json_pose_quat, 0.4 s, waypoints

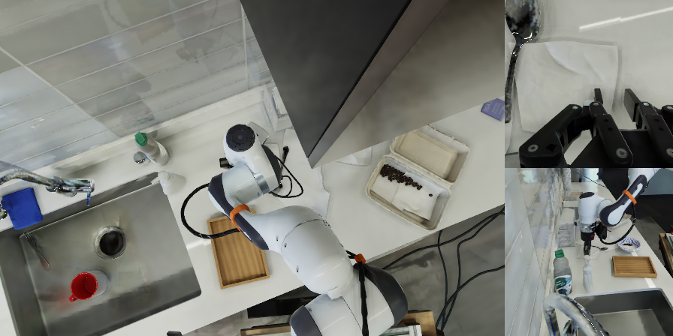R 614 250 24, -1 0 -100, -4 100 0, 32. Camera 385 239 1285, 17 -1 -99, -10 -100 0
{"arm": {"position": [0.614, 0.250, 0.024], "rotation": [0.003, 0.021, -1.000, 0.001], "gripper": 0.032}}

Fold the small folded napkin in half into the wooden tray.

{"arm": {"position": [0.614, 0.250, 0.016], "rotation": [0.002, 0.022, -1.000, 0.000]}}
